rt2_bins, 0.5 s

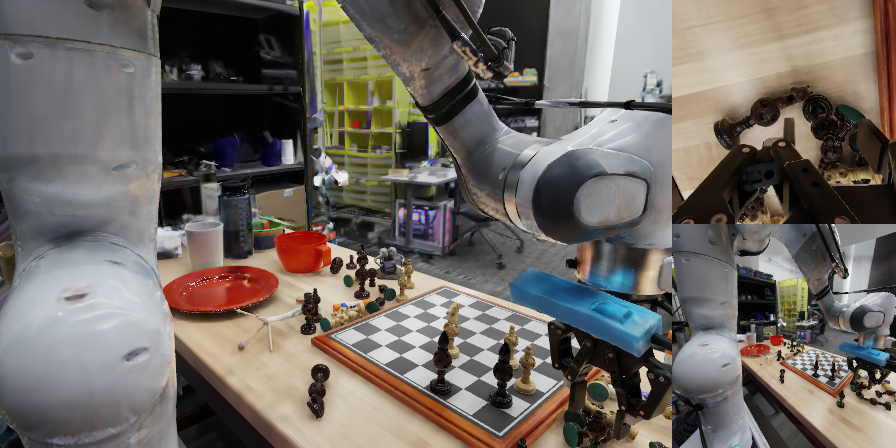R 447 -239 63, -2 0 -100, 24 97 0, 46. Camera -67 -381 409, 63 73 -25, 76 -66 -1

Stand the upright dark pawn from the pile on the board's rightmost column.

0 128 128 121 128 128 128 114
